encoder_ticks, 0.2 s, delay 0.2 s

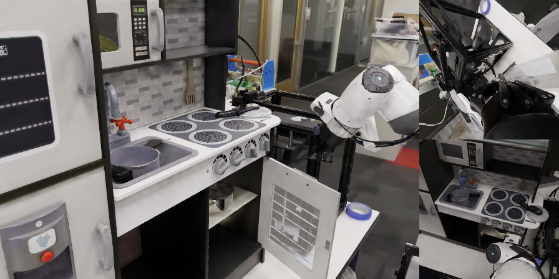R joints 22 -7 -39 -151 -94 163 34, 488 -126 448, 48 -39 -79, -42 68 -60, 0. Camera 156 884 886, 53 -77 -36, -82 -58 1
2304,1969,1604,336,975,3901,2436,0

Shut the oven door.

2308,2089,1599,387,792,3954,2664,0
